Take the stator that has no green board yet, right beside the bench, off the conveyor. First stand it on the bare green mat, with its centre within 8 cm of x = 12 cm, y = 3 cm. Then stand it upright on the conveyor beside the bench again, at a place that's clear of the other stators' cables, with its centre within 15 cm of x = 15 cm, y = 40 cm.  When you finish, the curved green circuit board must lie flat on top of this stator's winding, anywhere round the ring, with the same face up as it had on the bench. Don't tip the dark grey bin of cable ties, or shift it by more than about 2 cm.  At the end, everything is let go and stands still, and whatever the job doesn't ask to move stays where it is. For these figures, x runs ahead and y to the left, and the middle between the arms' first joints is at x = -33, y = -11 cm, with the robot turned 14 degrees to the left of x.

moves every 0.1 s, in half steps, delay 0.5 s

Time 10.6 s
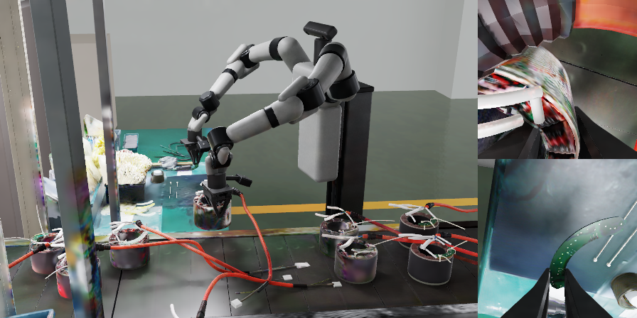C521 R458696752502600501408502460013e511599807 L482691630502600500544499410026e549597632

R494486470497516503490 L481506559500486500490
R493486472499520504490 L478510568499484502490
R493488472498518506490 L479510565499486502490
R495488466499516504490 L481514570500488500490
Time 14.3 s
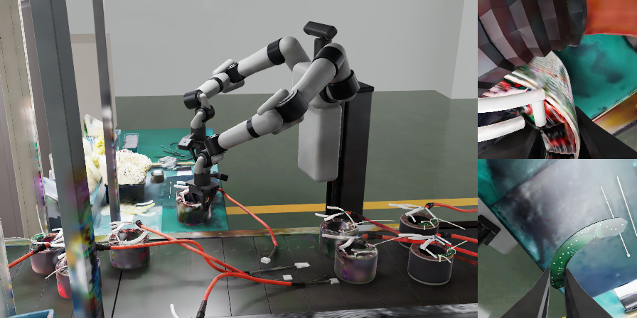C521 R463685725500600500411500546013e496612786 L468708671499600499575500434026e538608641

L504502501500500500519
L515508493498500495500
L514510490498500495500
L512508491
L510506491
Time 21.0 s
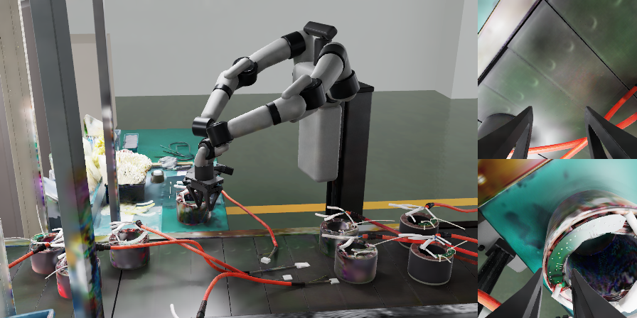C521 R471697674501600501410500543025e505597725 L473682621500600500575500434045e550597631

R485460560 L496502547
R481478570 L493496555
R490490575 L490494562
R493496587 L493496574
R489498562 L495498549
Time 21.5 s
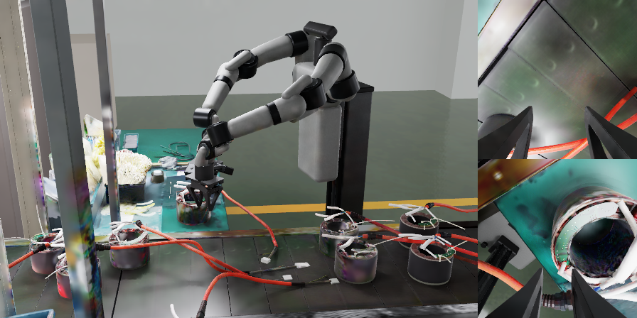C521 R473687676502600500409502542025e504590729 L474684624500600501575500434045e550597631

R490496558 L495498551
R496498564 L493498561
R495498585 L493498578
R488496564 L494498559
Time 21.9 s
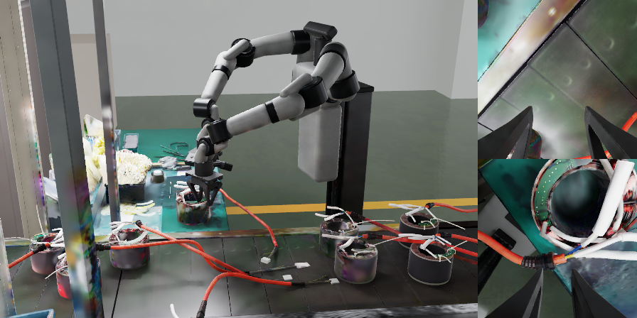C521 R471684690501600501409501542025e503583739 L472684635500600501575501434045e551595631

R494496559 L496498554
R499498563 L497500561
R497498580 L497500569
R490496564 L495498562
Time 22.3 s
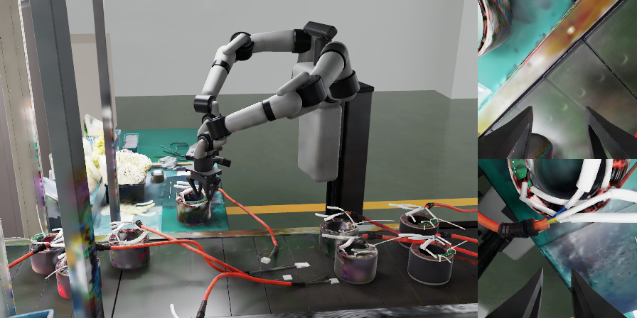C521 R470684702501600500410501543025e502579748 L471684647500600501575501434045e550595632

R495496545 L497504544
R499500538 L501510532
R500502540 L504512531
R499500538 L503510533
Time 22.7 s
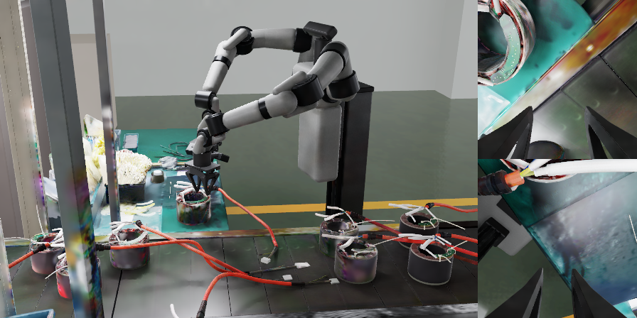C521 R469683713501600501410501543025e503575755 L469684658499600501575501434045e548595634

R500500530 L503510527
R500500523e499502525 L506508519
R499500521e499504525 L507508515
R500500517 L505508515
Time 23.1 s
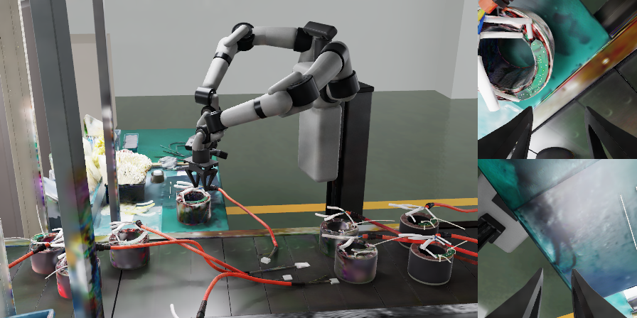C521 R469683720501600501410500544025e504573761 L468685664499600501575501434045e545595636

R502502518 L505508515
R503502516 L505508515
R502502518 L506508513
R501502515 L506508513
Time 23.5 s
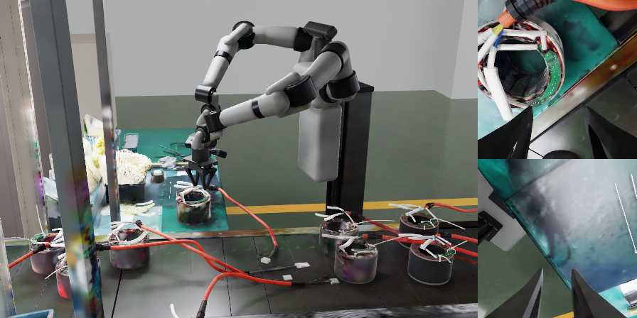C521 R468682724500600500410500544025e505572764 L467685668498600501575502434045e544596637

R502502513 L507508509
R503502510 L508506507
R503502510 L507504505
R503504510 L507504505
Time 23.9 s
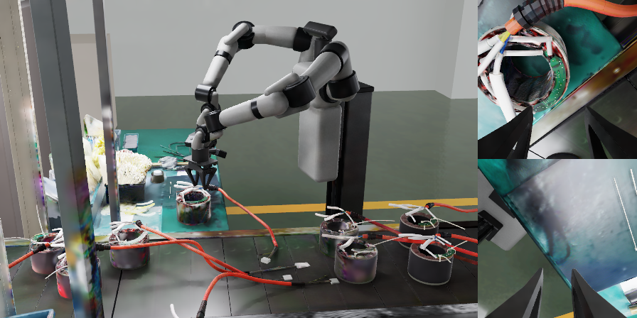C521 R468682726500600500410500544025e505572766 L467686670498600501575502434045e543597637

R503504510 L508504503
R502502507 L508504503
L505502504
hold
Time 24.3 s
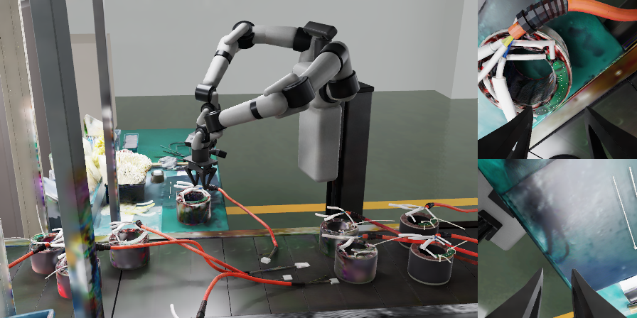C521 R468682726500600500410500544025e505572767 L467686670499600501575502434045e543597637

hold
hold
hold
hold
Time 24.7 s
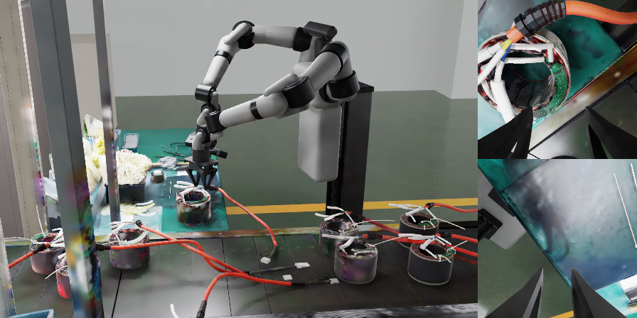C521 R468682727501600501410501544025e505572767 L468687671499600500575501434045e543597637

L503528499
L504556499
L506580502
L503582499
L496550501
L496538501
L494538500
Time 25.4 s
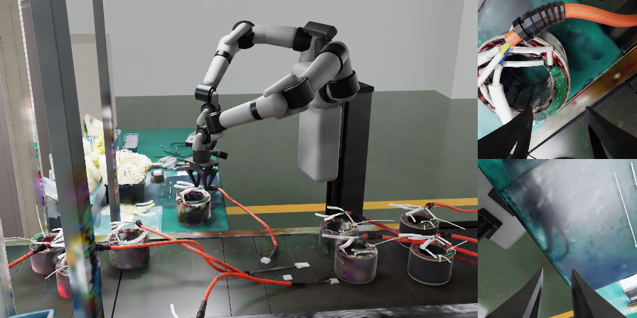C521 R468682727501600501410501544025e505572767 L469691671500600500574500433045e542599638

L494530498
L499524502
L496510501
L494504498
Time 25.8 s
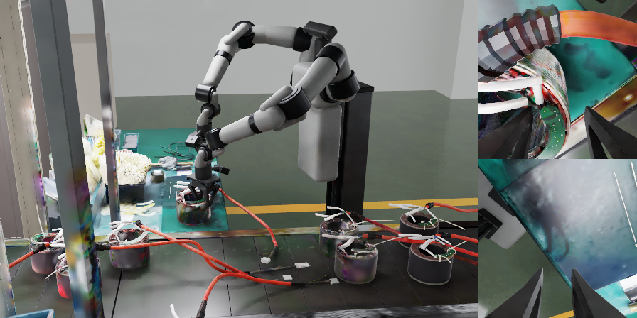C521 R468682727501600501410501544025e505572767 L470703671501600500575499433045e540606639

L494502498501498503460
L494500498501498503460
L498500499500500500469
L501498498500500500475
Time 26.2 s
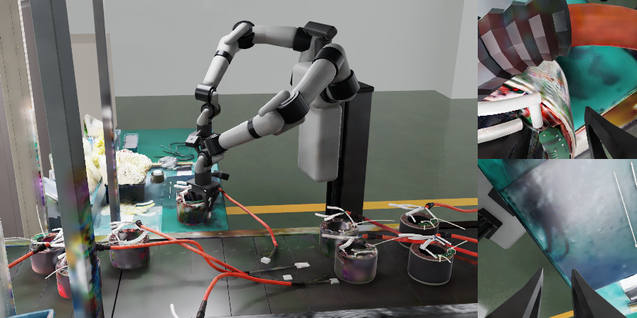C521 R468682727501600501410501544025e505572767 L469708671501600500575499434045e539609640

L501498498500500500475
L501498498500500500475
hold
hold
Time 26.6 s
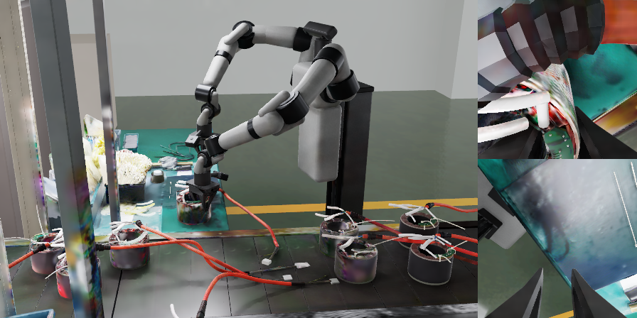C521 R468682727501600501410501544025e505572767 L469708671500600500575500434026e539609640

L500494500
L500488500
L501484498
L500480500
L500474500
L494466500
L489458502
L480452503
L475448506502500507490
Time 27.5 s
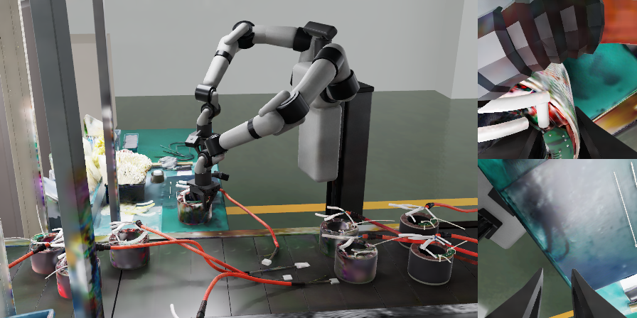C521 R468682727501600501410501544025e505572767 L470708671501600500575499434025e539609640

L466444505503500510490
L462440510502500511490
L461438514502502511490
L460444516502502511490
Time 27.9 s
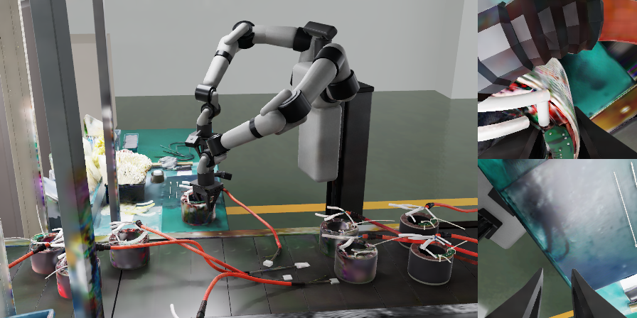C521 R468682727501600501410501544025e505572767 L474707670505600499575496434025e540608639

L461452514502502511490
L464456513502500511490
L462456512502500511490
L464456513503502510490
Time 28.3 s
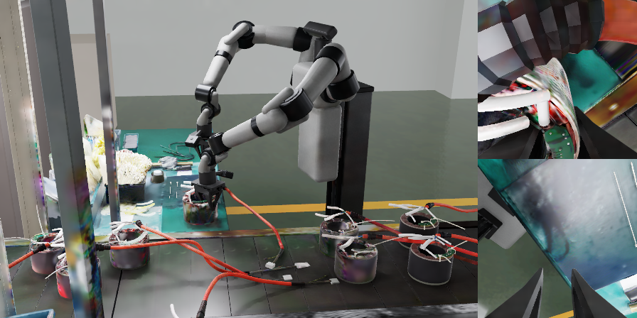C521 R468682727501600501410501544025e505572767 L475705669506600499576495435025e541606638

L462456512502502511490
L464460511503500510490
L476472513504500508490
L491490507
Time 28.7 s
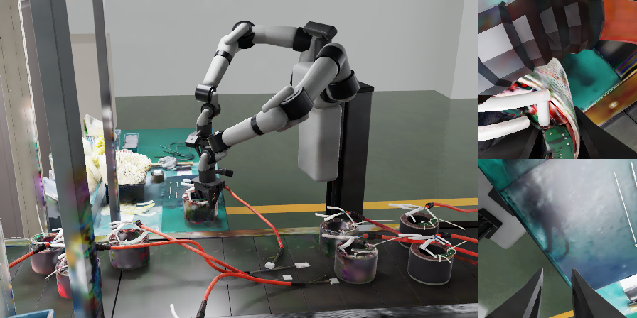C521 R468682727501600501410501544025e505572767 L475704669506600499576495435025e541605638

L501502504
L502504501
hold
L503504486
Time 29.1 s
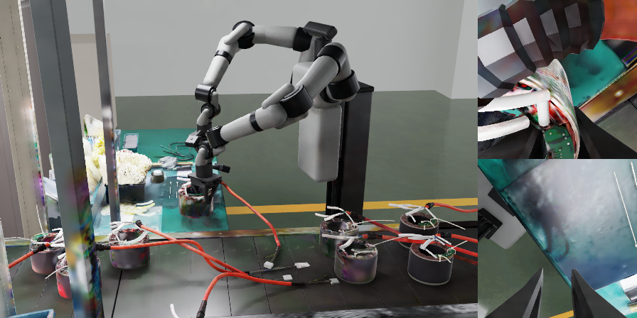C521 R468682727501600501410501544025e505572767 L470699670501600499576499435025e541604638

L506502472
L509502446498496499490
L511502421498492499490
L512500407497490501490
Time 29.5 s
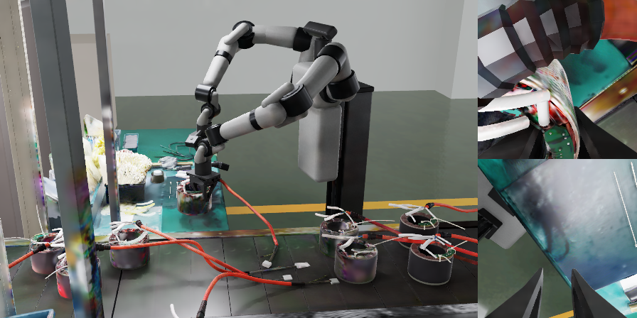C521 R468682727501600501410501544025e505572767 L470698671501600500575500434025e541603638

L510498406497490501490
L507496415497490501490
L506494424499492502490
L507494428501494503490
